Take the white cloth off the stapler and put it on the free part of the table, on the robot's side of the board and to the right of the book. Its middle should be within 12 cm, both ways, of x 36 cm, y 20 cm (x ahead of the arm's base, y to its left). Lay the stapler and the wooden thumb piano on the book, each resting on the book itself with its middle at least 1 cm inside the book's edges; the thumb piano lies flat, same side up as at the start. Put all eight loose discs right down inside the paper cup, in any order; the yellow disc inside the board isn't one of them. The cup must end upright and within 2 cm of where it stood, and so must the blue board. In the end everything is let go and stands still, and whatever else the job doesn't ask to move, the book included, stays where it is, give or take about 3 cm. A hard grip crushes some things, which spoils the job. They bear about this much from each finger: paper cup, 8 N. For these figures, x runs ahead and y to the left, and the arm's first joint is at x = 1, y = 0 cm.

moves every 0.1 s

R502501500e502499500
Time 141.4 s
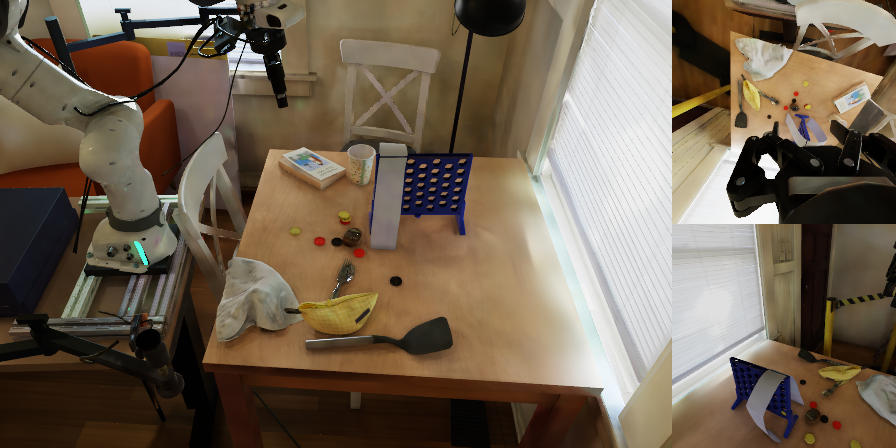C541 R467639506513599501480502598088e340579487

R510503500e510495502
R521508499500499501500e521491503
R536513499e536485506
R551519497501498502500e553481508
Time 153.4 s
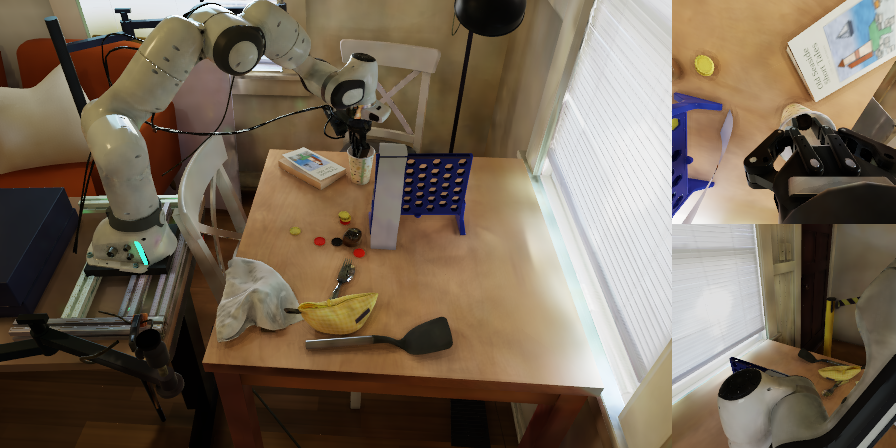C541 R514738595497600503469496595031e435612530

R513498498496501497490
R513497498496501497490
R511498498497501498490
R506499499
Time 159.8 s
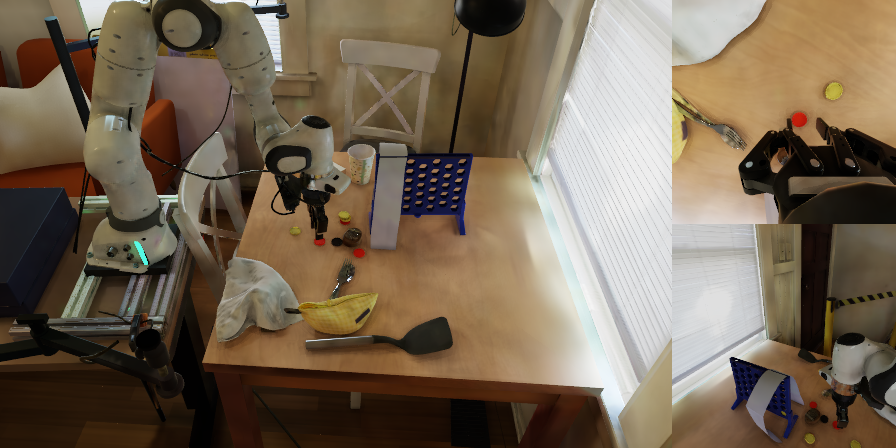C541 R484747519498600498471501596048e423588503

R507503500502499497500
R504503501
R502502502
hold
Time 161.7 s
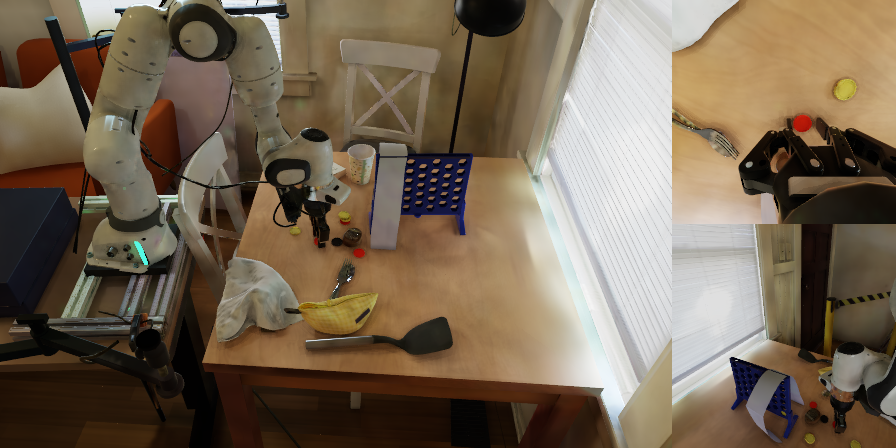C541 R485755519500600500470500595048e429593504

R502501500
R501501500500500501464
R500501500500500501464
R500501500500500501467
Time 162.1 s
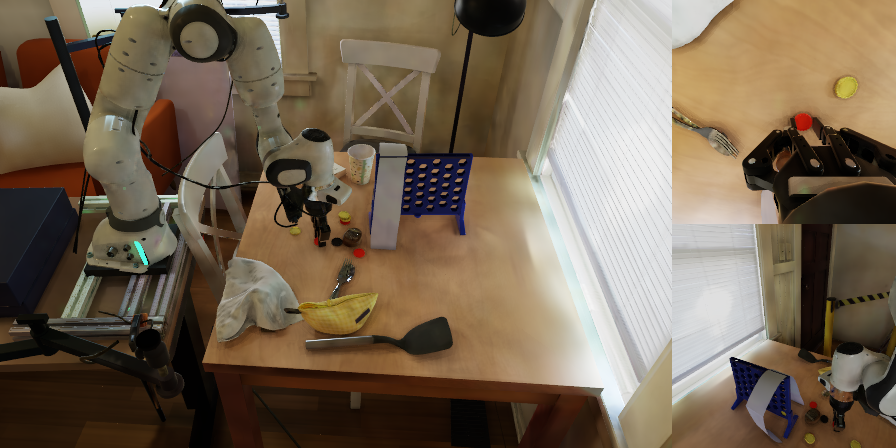C541 R486755519501600500470500595033e430594504

R499500500500500501476
R497498500500500501481
R496498499500500501481
R497498500500500501481
R497498500
R497498500
R497498500
R497498500
R494488500
R491478500
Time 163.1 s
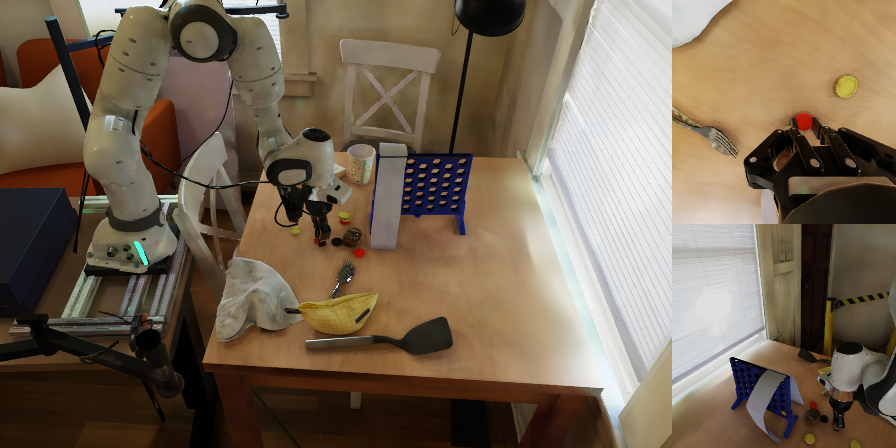C541 R486755519500600500470500595031e429593504

R495459507
R499443515
R503438530
R504440543
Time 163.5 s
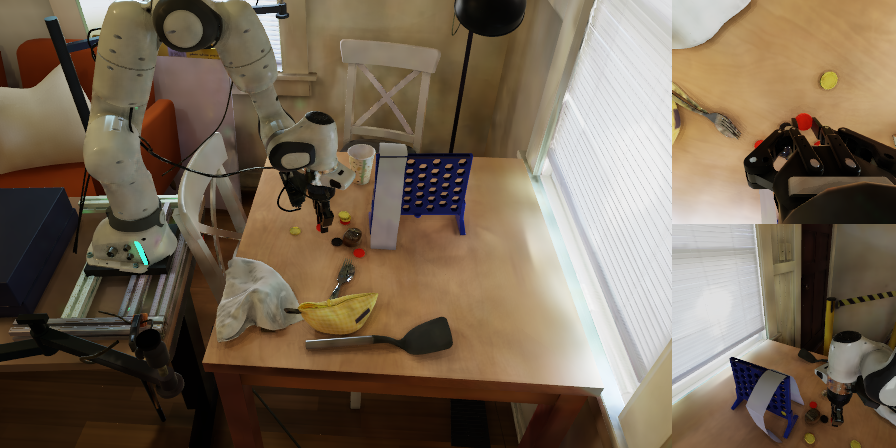C541 R488743524500600500469500595031e422588504

R504454550
R504467552
R504478547
R505484545
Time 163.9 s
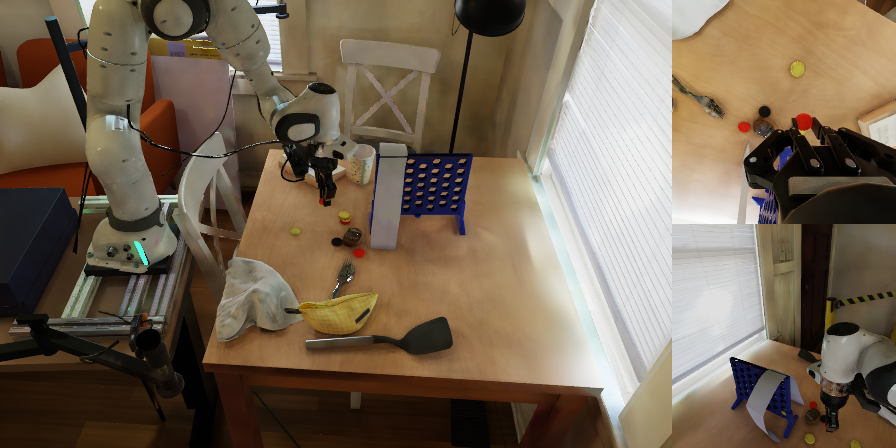C541 R489733539500600501468499595031e416584506

R507485544
R508485543
R510486544
R511487545
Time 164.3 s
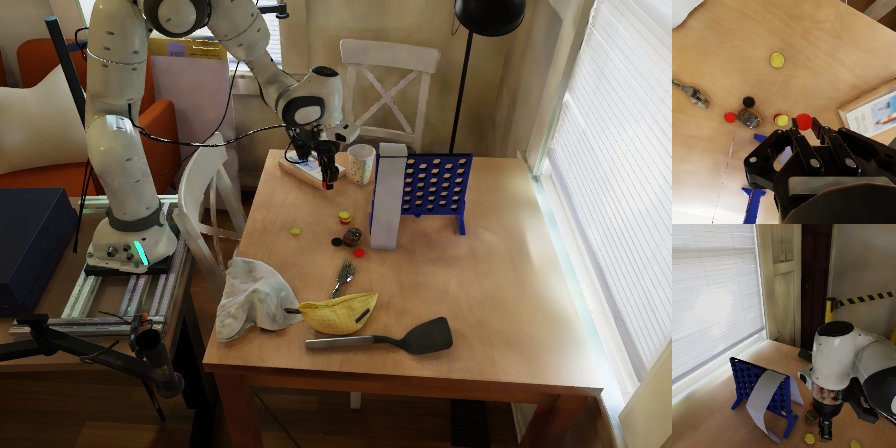C541 R491728552500600501468499595031e415584509

R512489544
R515490545
R517490545
R518491543
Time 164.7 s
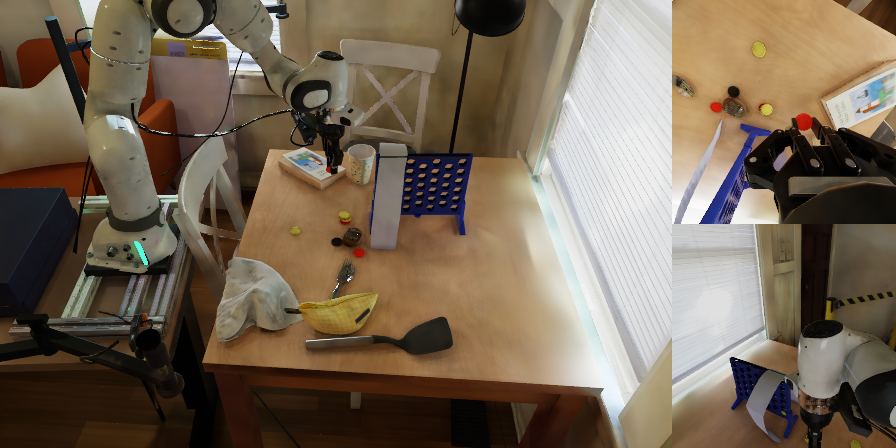C541 R494723564500600502468498595031e416586513

R523492541498502500490
R528493540498502500490
R530494538498502500490
R532496539498502500490
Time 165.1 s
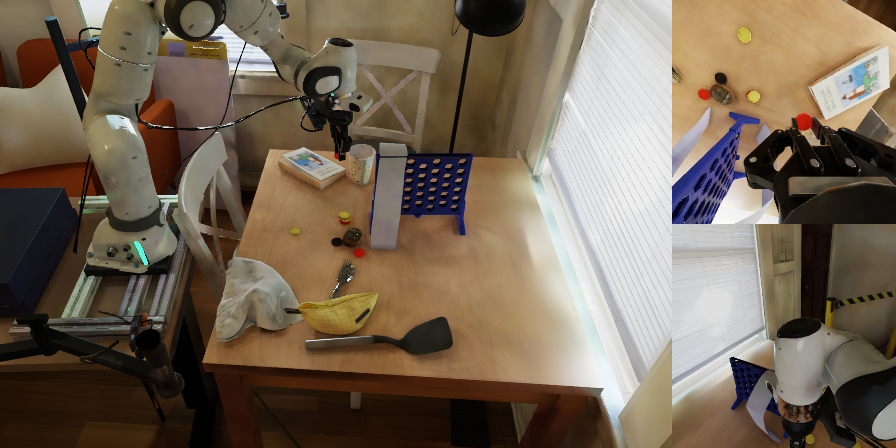C541 R501719576500600502468498595031e419589517

R534498540498502500490
R533500539497502500490
R534506540497503500490
R535510541497503499490
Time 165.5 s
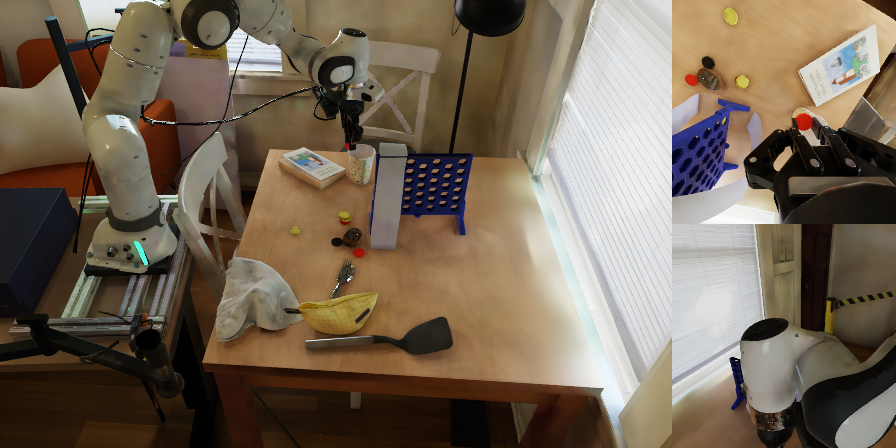C541 R509717586499600502468497595031e425596522

R531512534497502499490
R525524526497502499490
R520531519497502499490
R515529512497502499490
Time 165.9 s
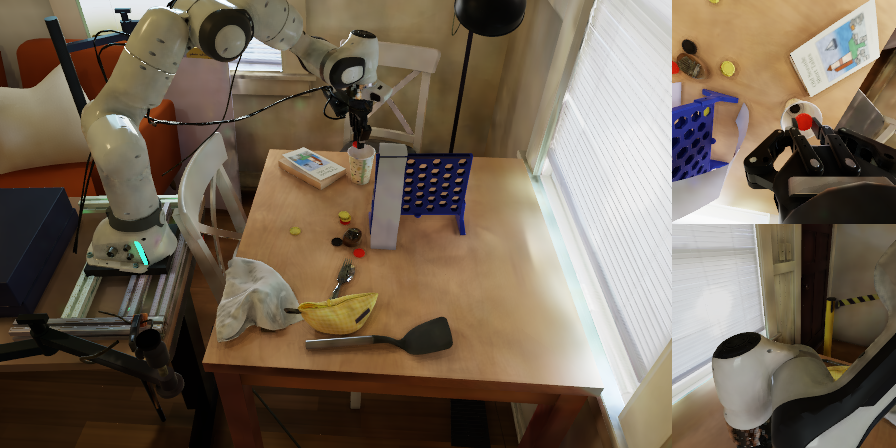C541 R514722594498600503468497595031e430604527

R511529507497502498490
R508525505497502498490
R507521504497502497490
R507519504497502496490
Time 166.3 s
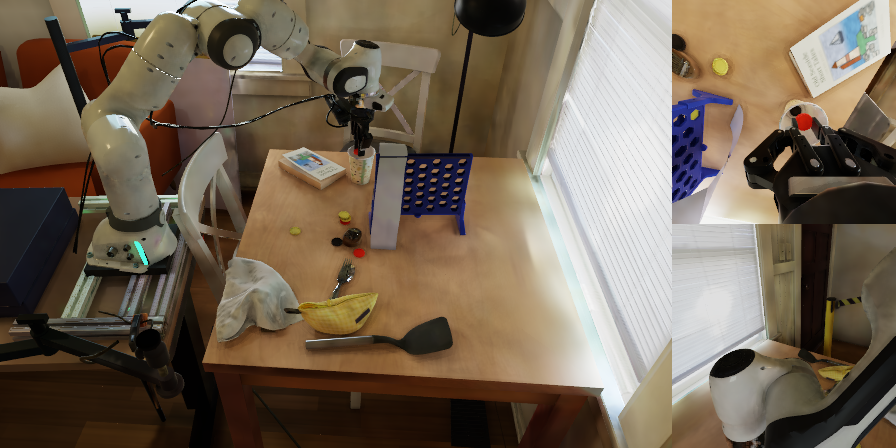C541 R515729594496600502469497595031e433608528

R507517504498502496490
R507516503498501496490
R507513502497501496490
R507512502497501496490
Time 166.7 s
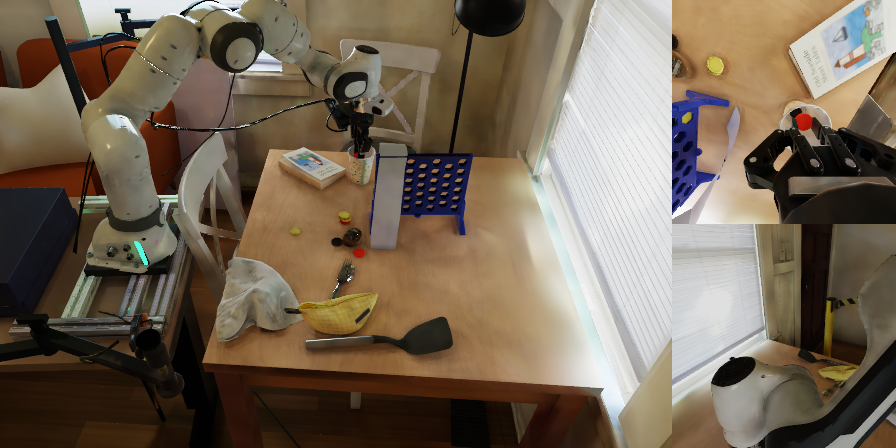C541 R515733595496600502469497595031e434610529

R508512502497501496490
R508513502498501495490
R508513502498501495490
R507511502497501495490
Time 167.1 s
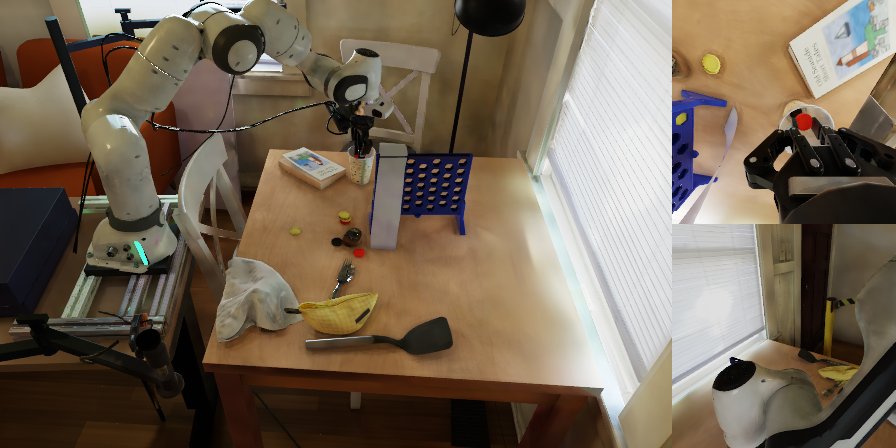C541 R515735595496600502469497595031e434612530

R507508501497501496490
R507505501497501496490
R507504501497501496490
R507504501497501496490
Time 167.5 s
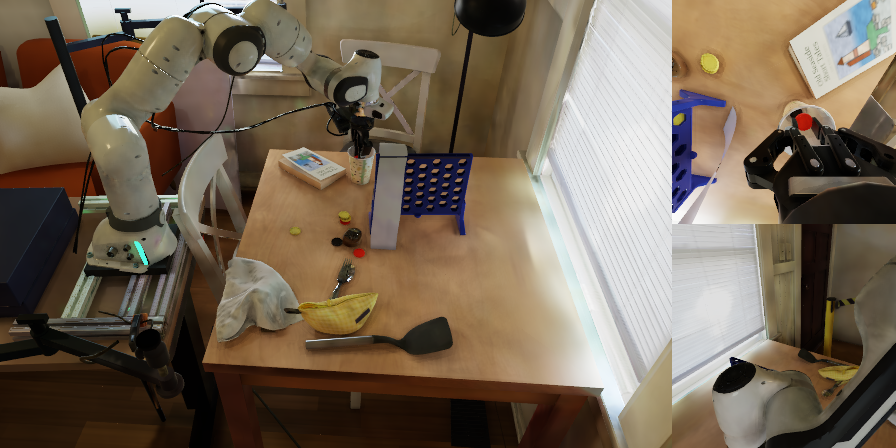C541 R515736595496600502469497595031e435612530

R506504500497501496490
R505504501498501496490
R504503501498501497490
R502502500
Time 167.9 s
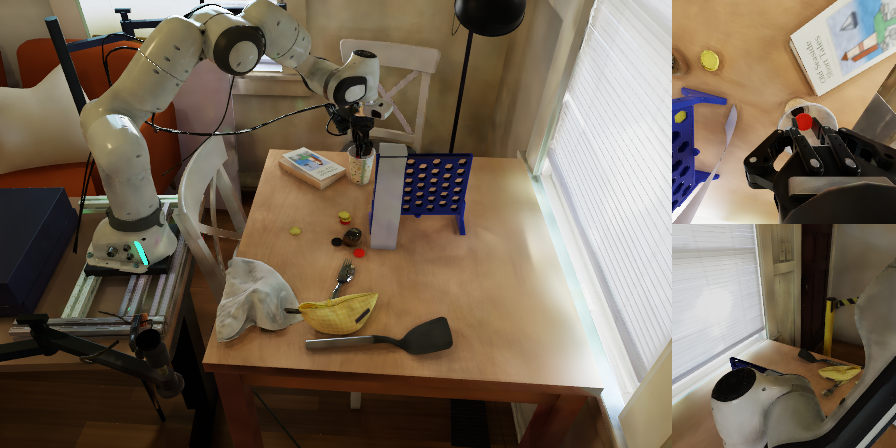C541 R516737595500600500470500595031e434613531

hold
hold
hold
hold
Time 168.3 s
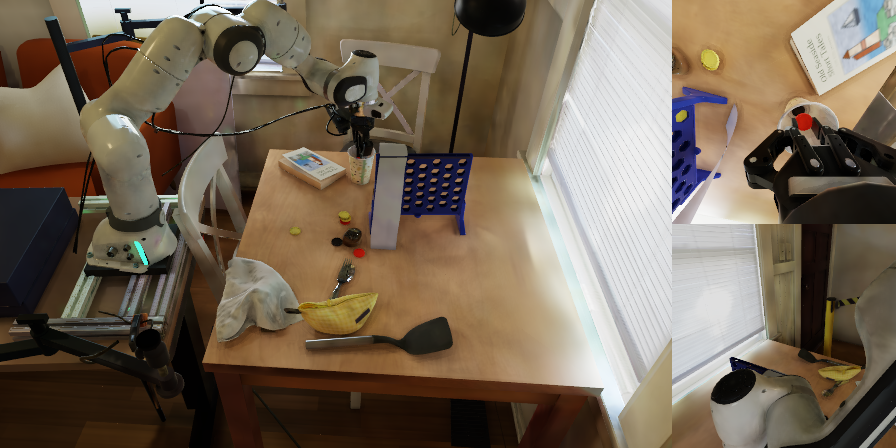C541 R517737595500600499470501595031e434613531

hold
hold
R499499500501500501514
R499499500501500501507
R499499500501500501507
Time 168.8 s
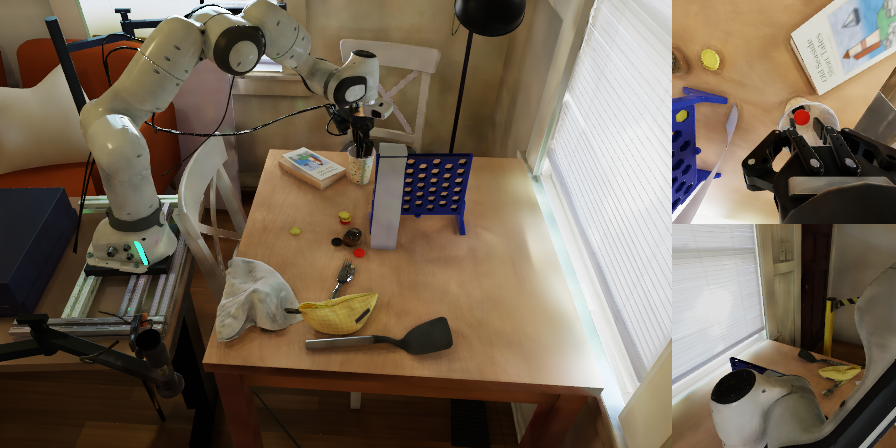C541 R517737595500600499470501595037e434613531

hold
hold
hold
hold
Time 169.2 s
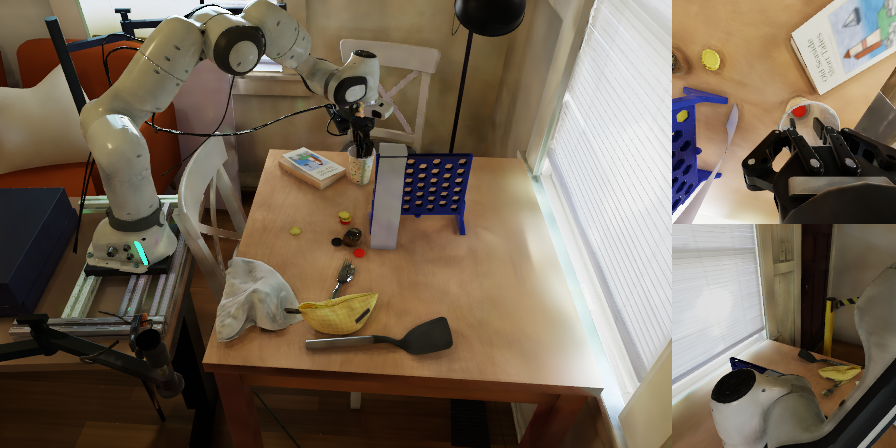C541 R517737595500600499470501596037e434613531

R498499501
R498499501
R498500501
R499491501
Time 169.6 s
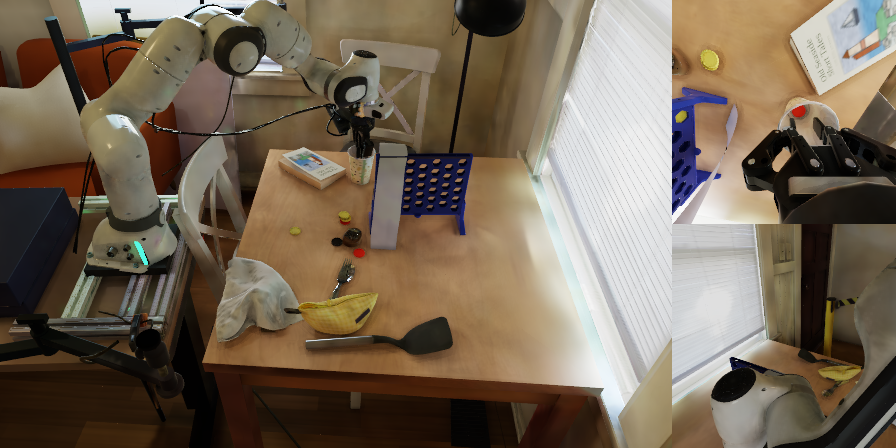C541 R517737595500600500471500596037e435613531

R499482501
R499471500
R497461498
R489453489
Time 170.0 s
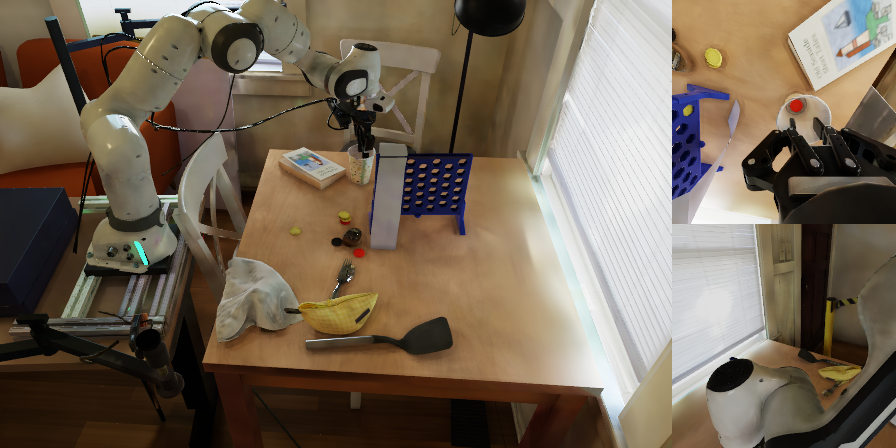C541 R518730596501600501471500596037e433610530

R481448480
R470462468
R461478459
R458492456
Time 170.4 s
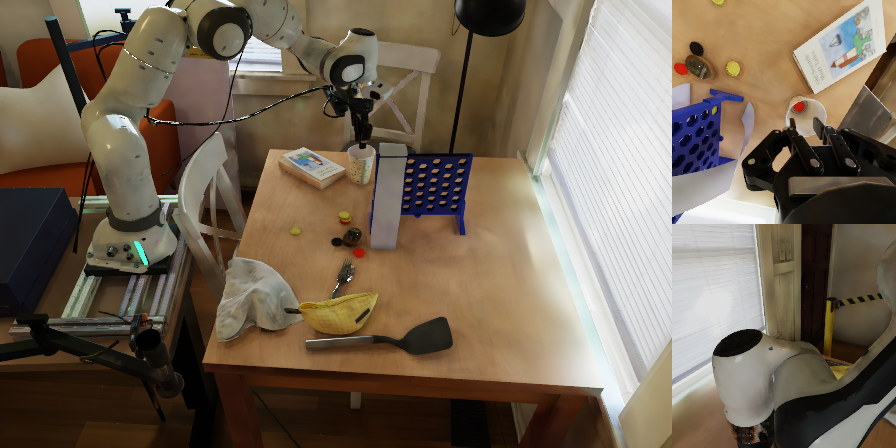C541 R514720590500600500471500596037e428601525

R457501456
R458504456
R461504459
R461504458501499500505
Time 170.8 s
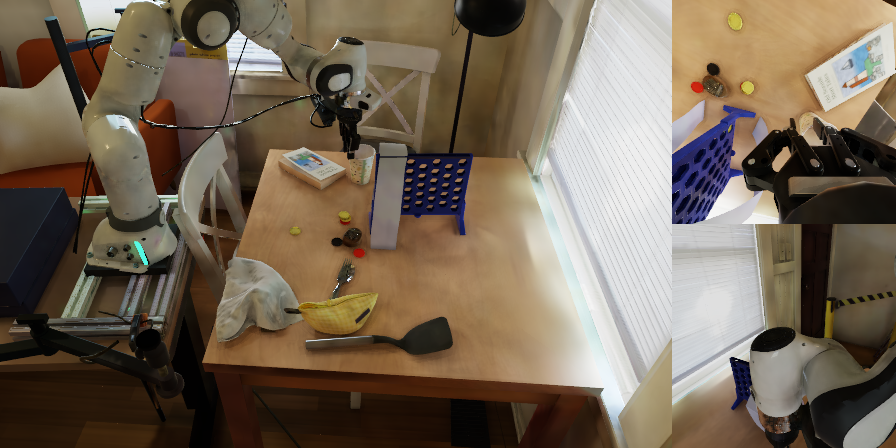C541 R506722580499600499471501596037e424595521

R461505458501499499505
R463505461
R463507460
R464507459
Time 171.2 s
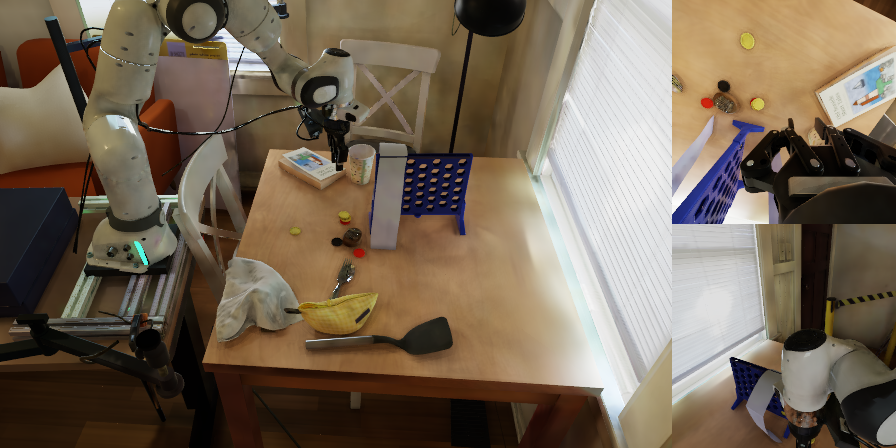C541 R496726569499600499471500596043e419589516

R467507460
R467507458
R467507458
R468506460
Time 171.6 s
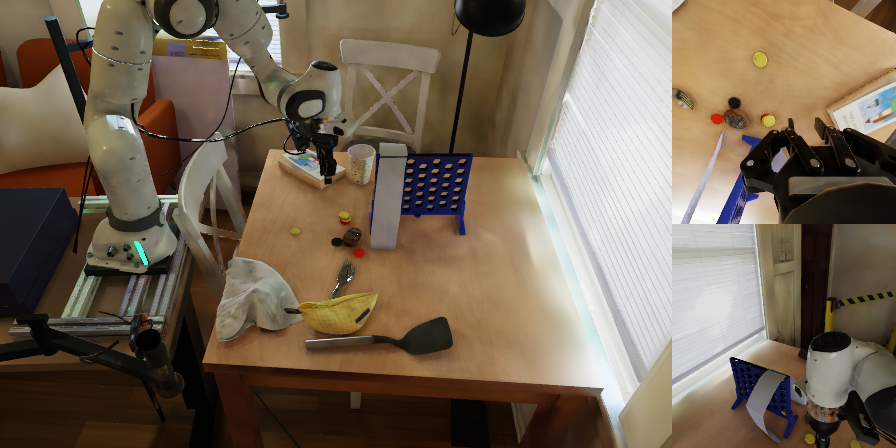C541 R488730558499600499470500596043e416586513

R468506459501499499505
R468506459501499499505
R470506461
R469506460
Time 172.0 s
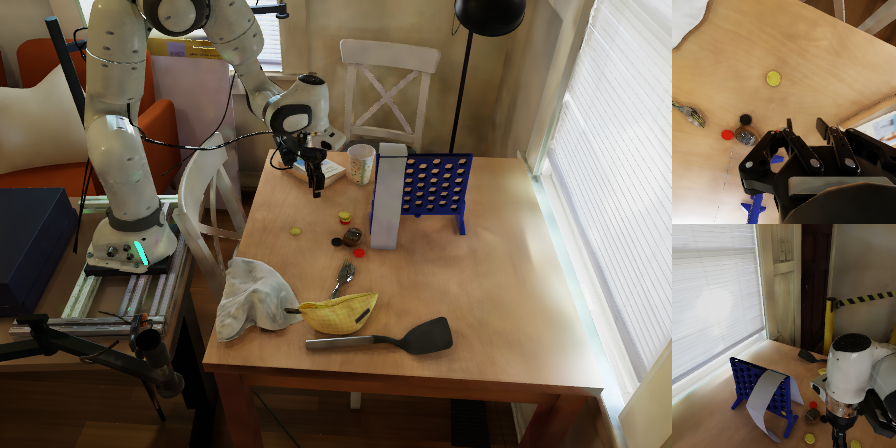C541 R480735548499600499470500595048e414583509

R469507460
R471507462
R474510466
R479512472
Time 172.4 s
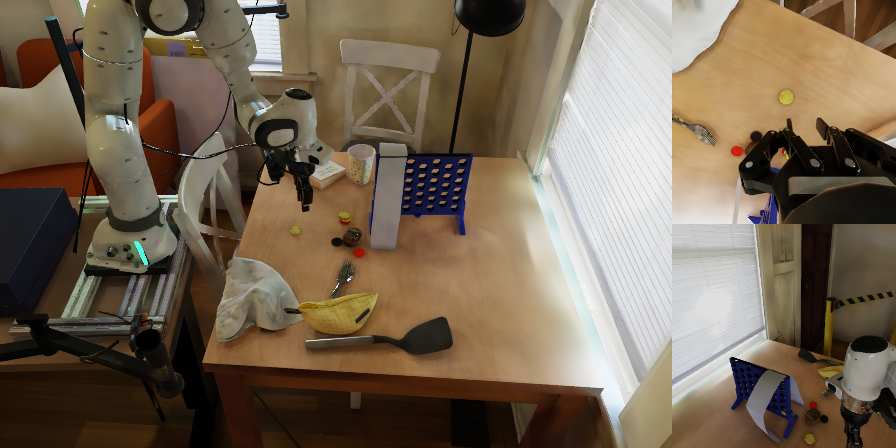C541 R472739538499600500470500595048e413582507

R483512477
R487511482
R490511485
R494508488
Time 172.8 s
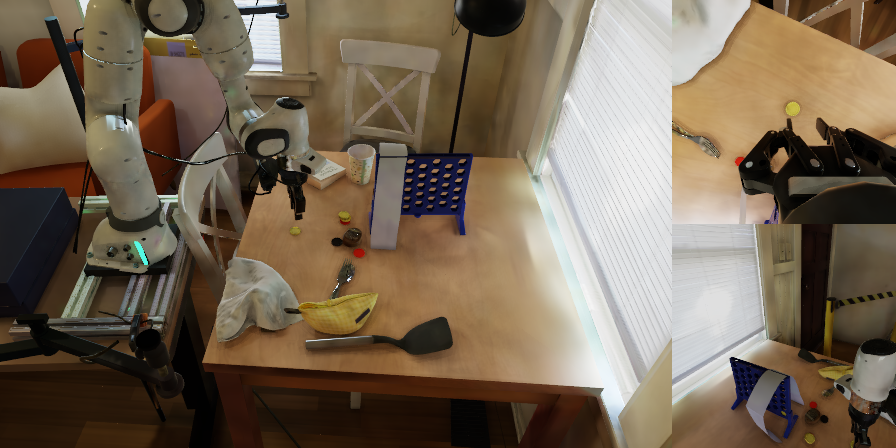C541 R468742534499600500471500596048e413582506

R497509490
R499509491
R499510492
R499511492
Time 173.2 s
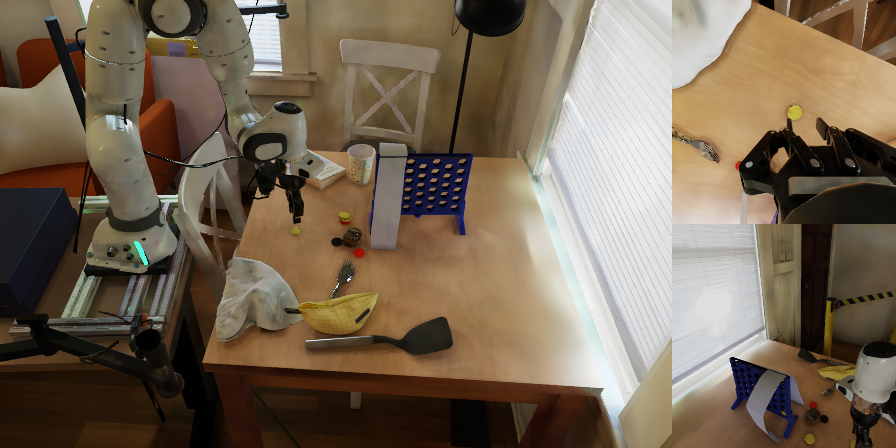C541 R467744533499600500471499596048e414583507

R499511492
R499510492
R500507493
R500505493
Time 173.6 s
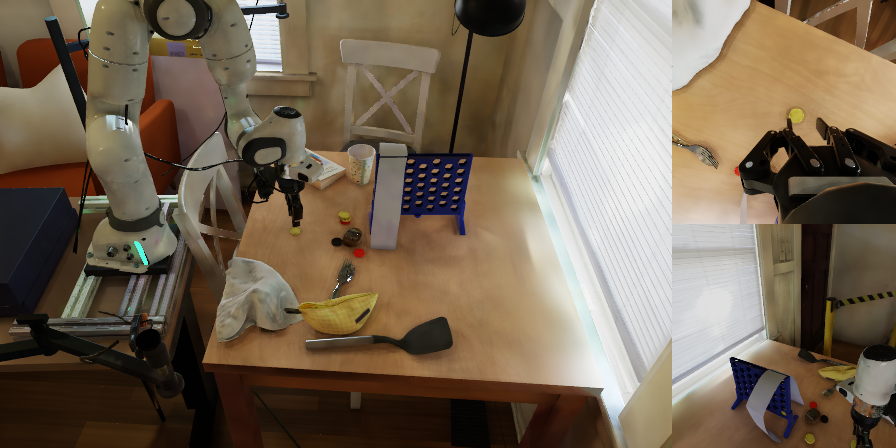C541 R466747532499600500471499596048e417584507

R501503494
R501502494
R501501495
R501501495
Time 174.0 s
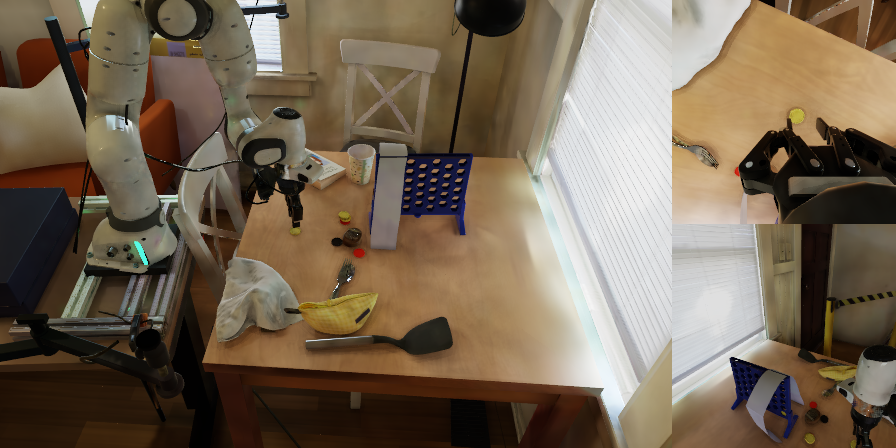C541 R466747531499600501471499596048e417585507

R501501495
R500501497
hold
hold
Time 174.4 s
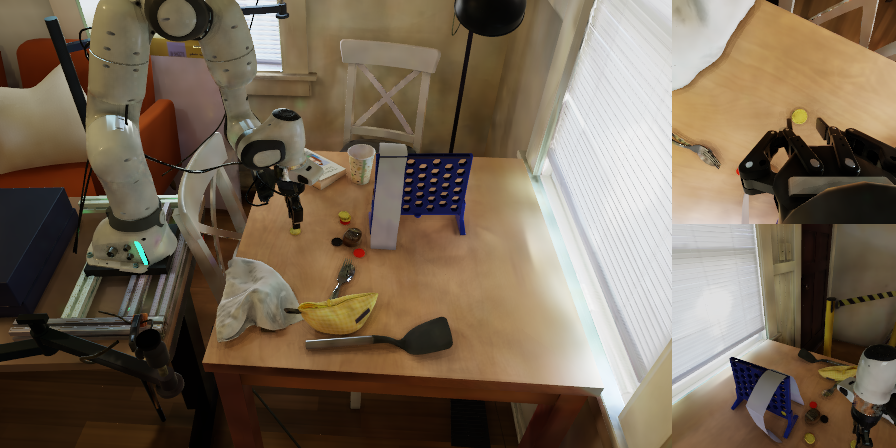C541 R467747530500600500470499595048e417585507

hold
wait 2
R502507501
R503515501
R503521501
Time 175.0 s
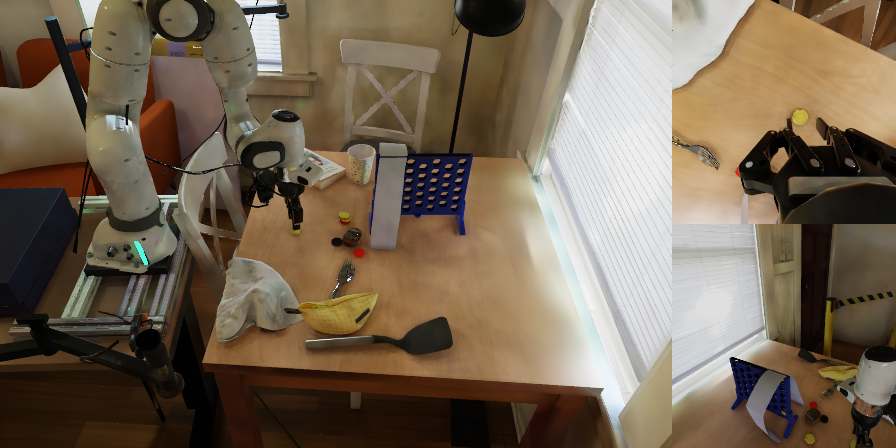C541 R466749530500600501469499595048e418586508

R503524501
R503521501
R502516502
R503509502
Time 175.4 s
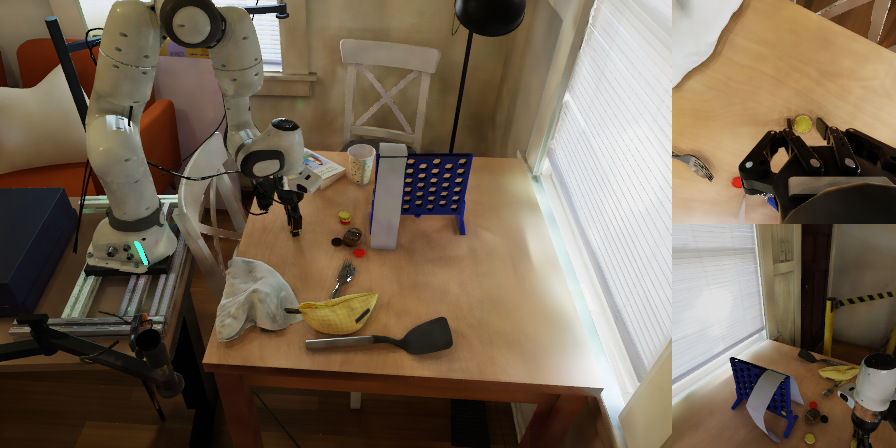C541 R466754529500600501469499595048e423589510

R504504503
R505501503
R505500503
R504501502
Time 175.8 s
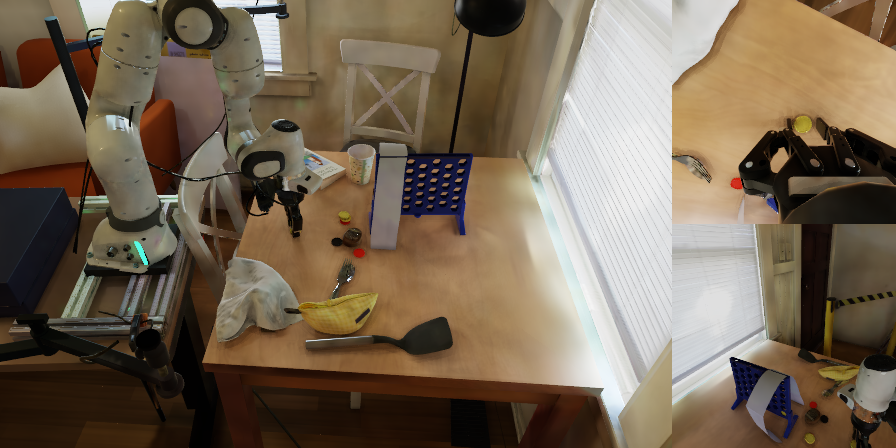C541 R466755530500600501469499595048e423590510

R503501502
R501501501499501500464
R500501501499501501464
R499501500499501501467
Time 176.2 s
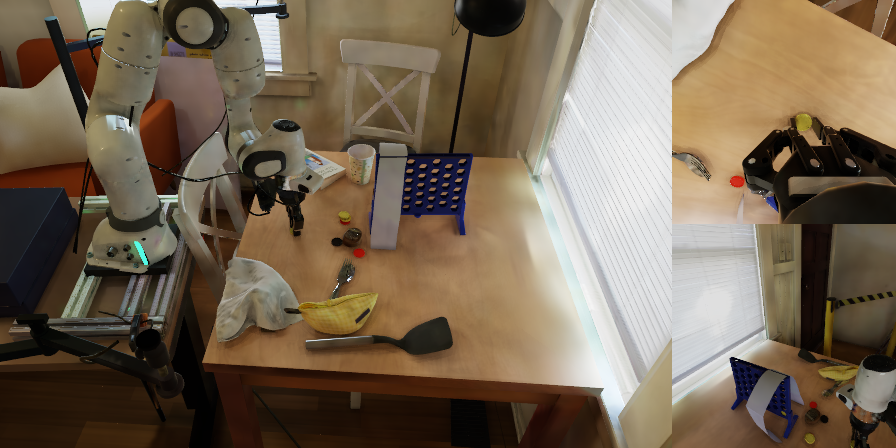C541 R467755530501600500469500595033e423590511

R499501500500501501477
R499501500500501501481
R498500499500501501481
R498500499500501501481
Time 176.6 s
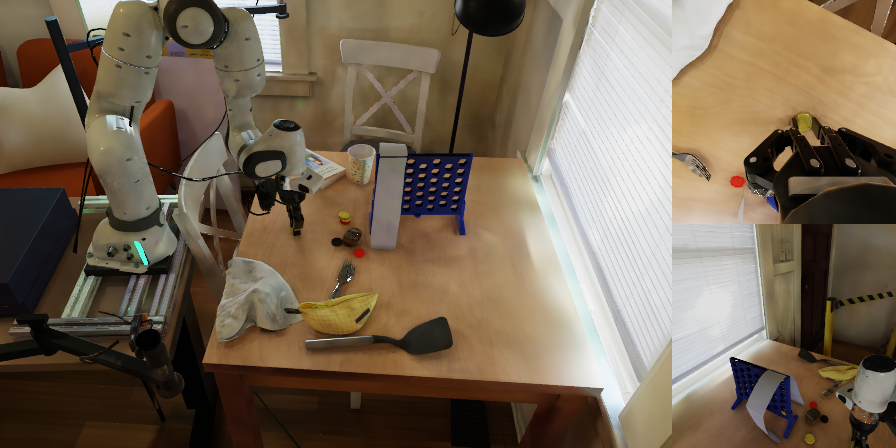C541 R467755530500600500470500595030e424590511

R498500500
R498500500
R498500500
R498500500
R496490499
R494480498
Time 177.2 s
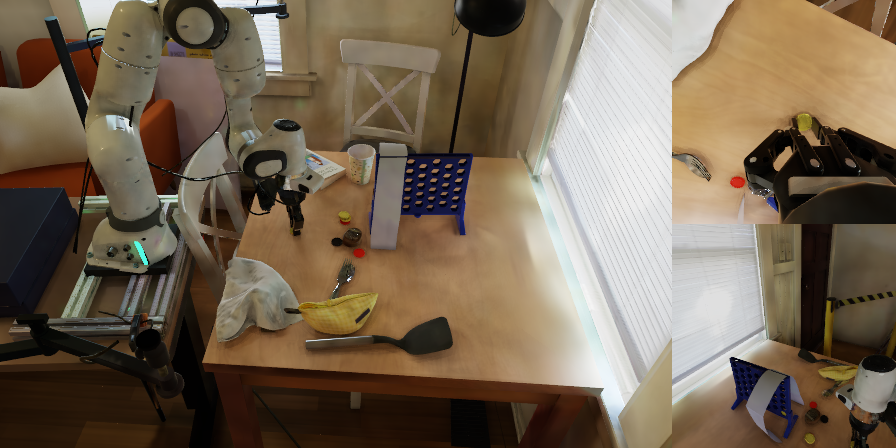C541 R467755530500600500470500595030e424590511

R500462505
R508445511
R519438524
R528438533
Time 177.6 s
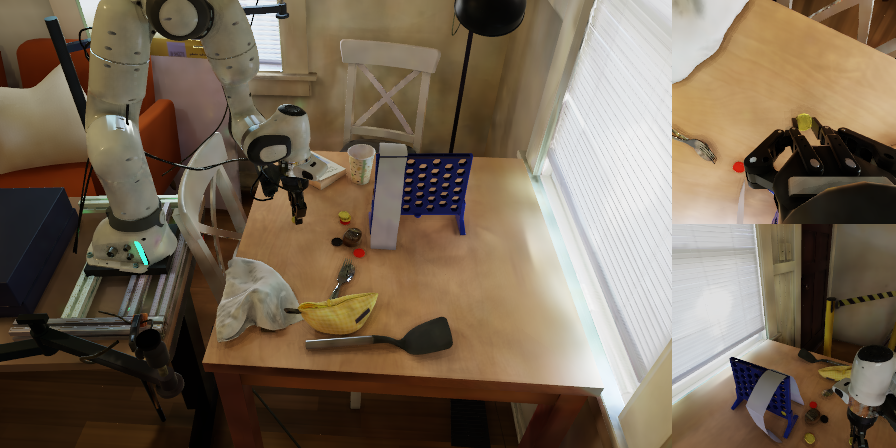C541 R470744534499600499469501595030e416584508

R530450538
R529464540
R525476538
R525482539
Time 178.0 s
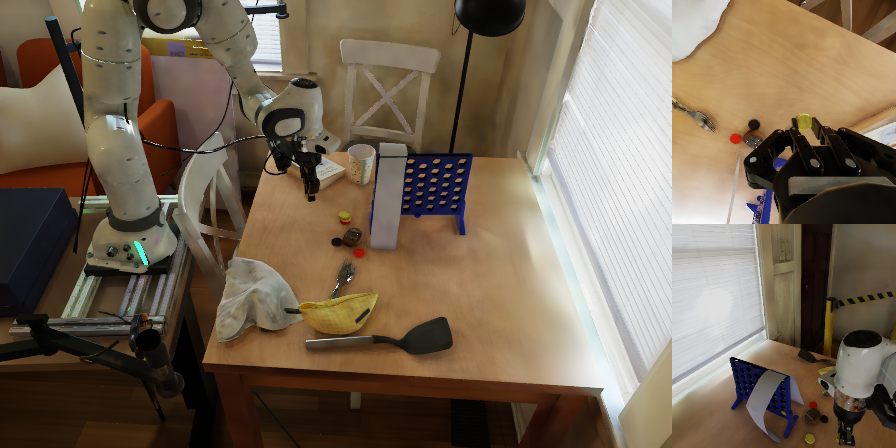C541 R479733544500600499469501595030e411582508

R526485540
R526487540
R528488542
R529488543
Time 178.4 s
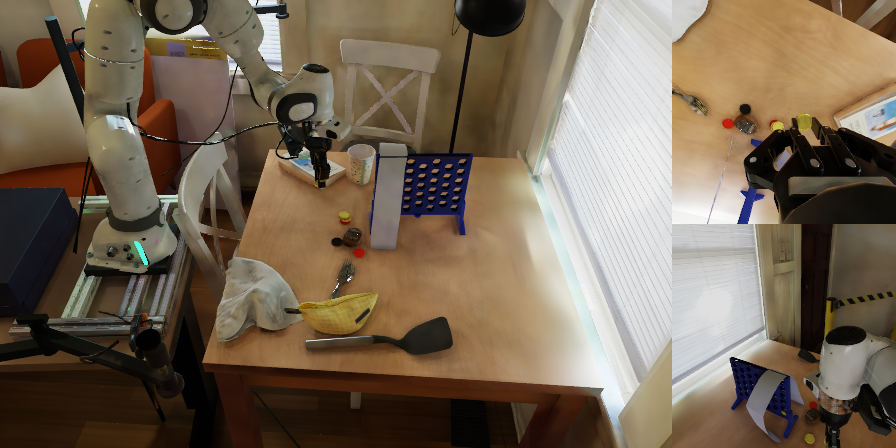C541 R485728552500600499469501595030e412583510

R528489542
R528489543
R529489544
R528490543
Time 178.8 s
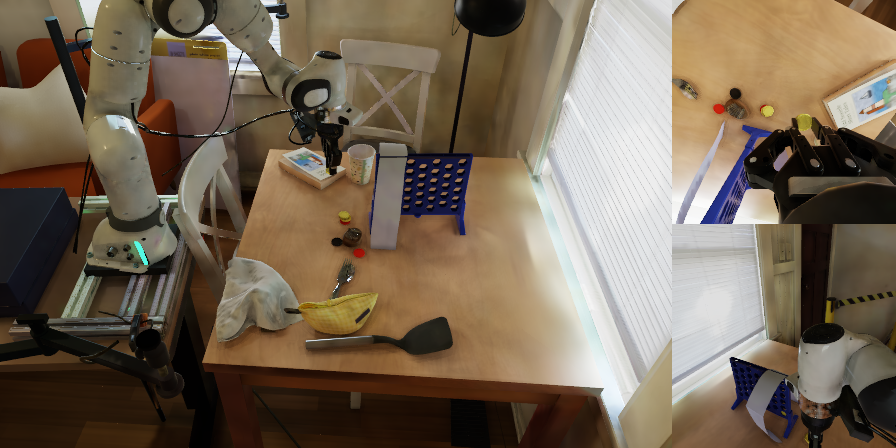C541 R494724564501600498470502595030e416586514

R529491544
R529492545
R528493544
R529494546
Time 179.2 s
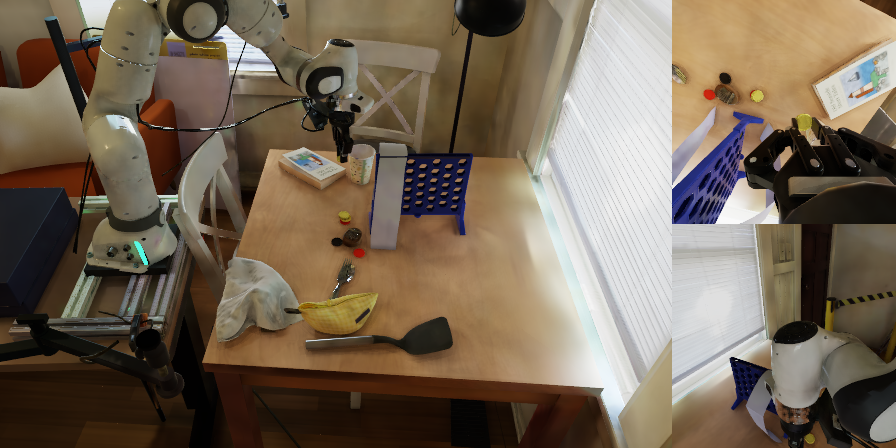C541 R502720574501600498470502595030e420590518

R531495547
R530496546
R531502547
R531508548
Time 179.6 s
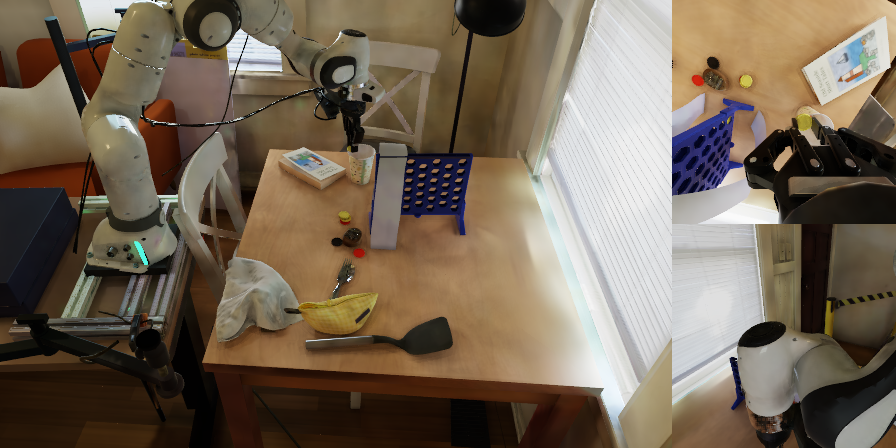C541 R510718585500600499470502595030e425597523

R525510540
R520521533
R515529526
R510525519
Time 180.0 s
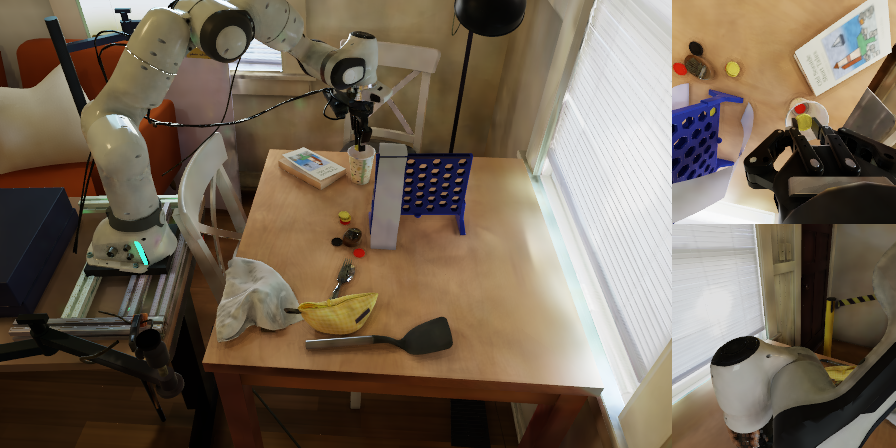C541 R515724592500600499470501595030e430604527

R506525515
R505522513
R504518512
R504516512
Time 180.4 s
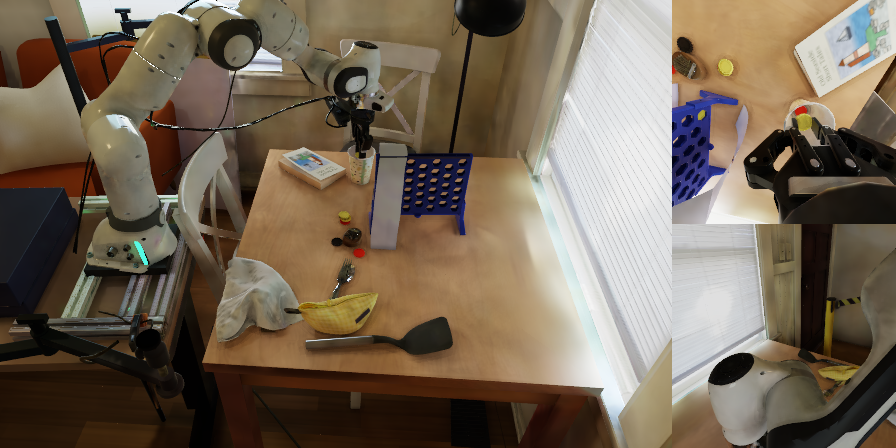C541 R516730592498600498470501596030e433609529

R504514511502500498490
R504512511502500498490
R504509511502499498490
R504508511502499497490
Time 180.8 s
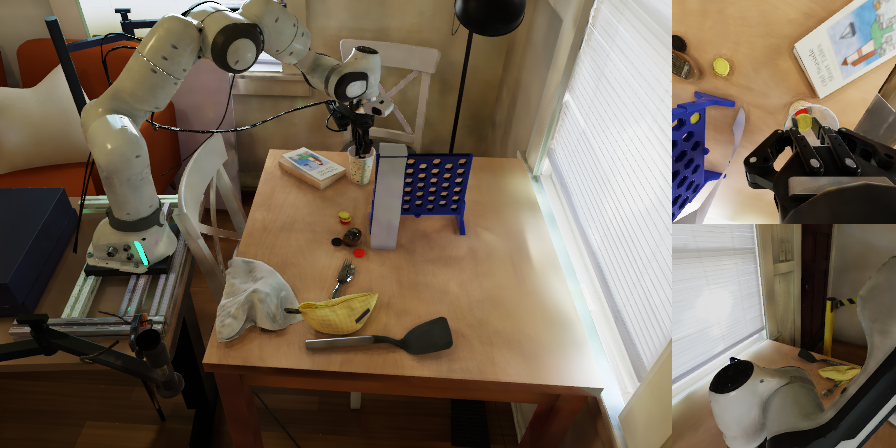C541 R516734593497600498471501596030e434611530

R505509510502499497490
R504510510502499497490
R505510509502499497490
R505507509502499497490
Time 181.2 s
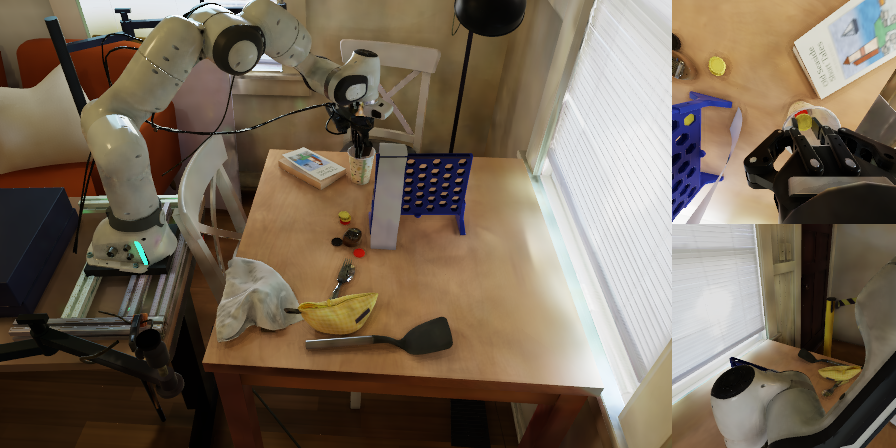C541 R516736593497600498471501596030e435612530

R505504508502499497490
R505502508502499497490
R505501508502499497490
R505501508502499497490
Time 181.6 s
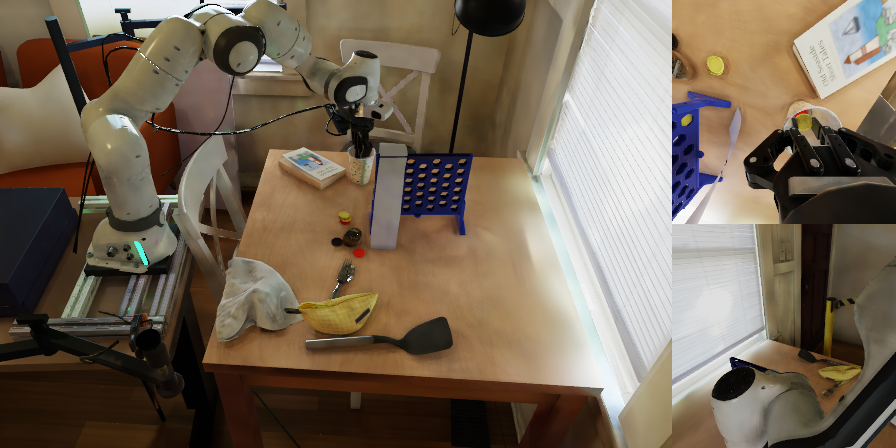C541 R516737593498600499471501596030e435613530

R505501508502499498490
R503501506
R502501505
R501501503
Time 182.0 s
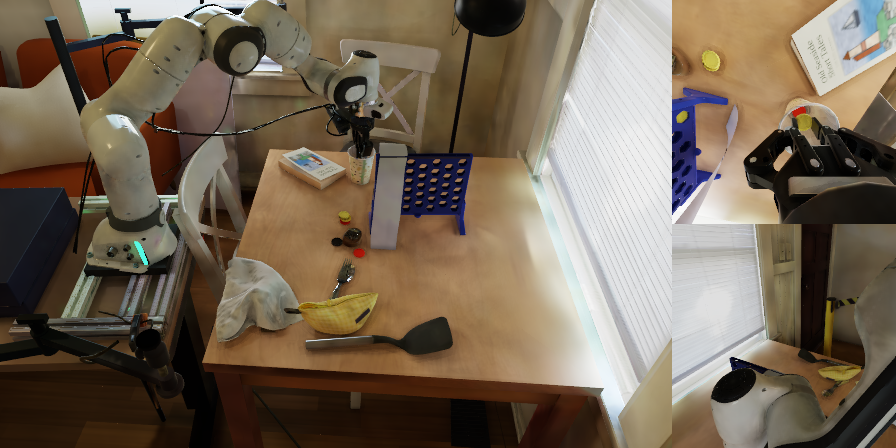C541 R517737595500600499470500595030e435613531

hold
hold
hold
hold
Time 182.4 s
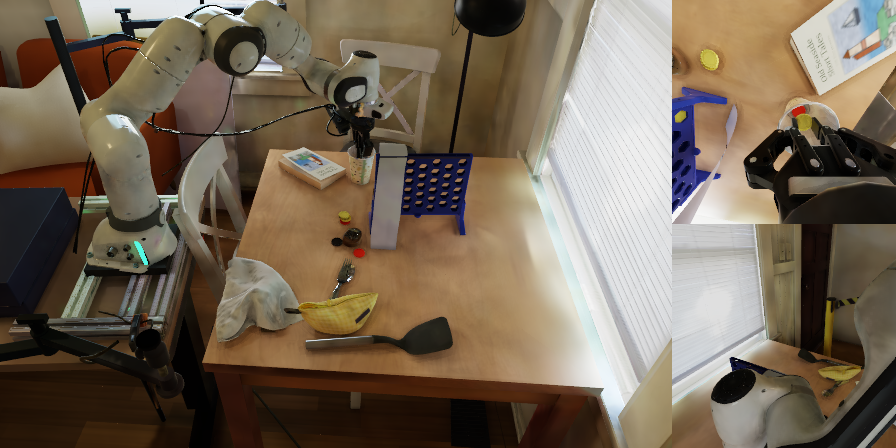C541 R517737595500600500470500595030e435613531

hold
hold
hold
hold
